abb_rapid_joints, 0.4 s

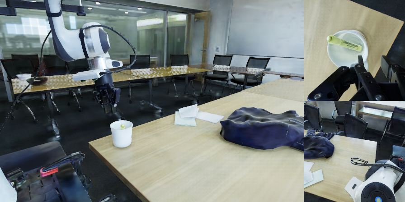R joints 26 24 12 -130 -28 147 38, 418 300 145, 7 -18 -98, -38 91 -19, 36. Camera 99 -389 413, 59 75 -29, 79 -62 1
MoveAbsJ [25.9,23.6,11.9,-130.1,-28.3,146.7,37.5], vmax, fine, tool0;
g_MoveTo 36.3;

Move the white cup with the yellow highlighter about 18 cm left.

Stop;
